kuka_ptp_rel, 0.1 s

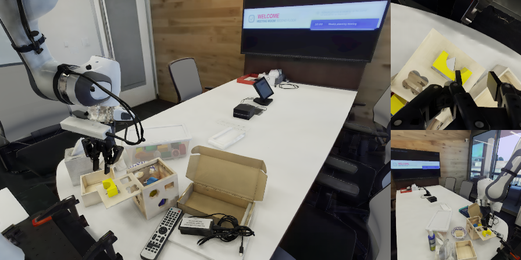R joints -37 11 49 -154 -8 146 -3, 328 109 214, -26 2 -97, -36 93 11, 38. Camera 75 -490 636, 69 56 -45, 62 -78 -2

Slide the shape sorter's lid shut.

PTP_REL {A1 1.98, A2 2.21, A3 -1.57, A4 -1.94, A5 -2.86, A6 4.15, A7 6.51}
GRIP(38.1)
